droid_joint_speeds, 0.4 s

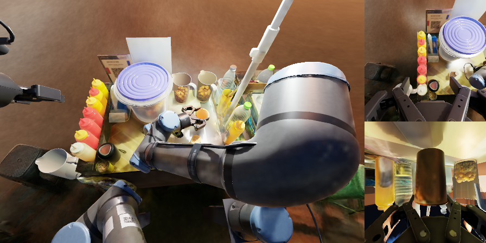R joints -31 -113 -111 -110 36 -22, 478 -178 128, 43 -87 -26, 90 44 1, 70. L joints -45 -52 -112 -85 70 41, 371 349 412, 49 -2 -87, -2 -100 2, 88. Camera 73 -6 752, 50 -8 -86, -9 -100 3

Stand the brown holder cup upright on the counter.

[0.00, -0.04, -0.01, 0.06, 0.00, -0.02, 0.22, 0.00, 0.00, 0.00, 0.00, 0.00, 0.00, 0.00]
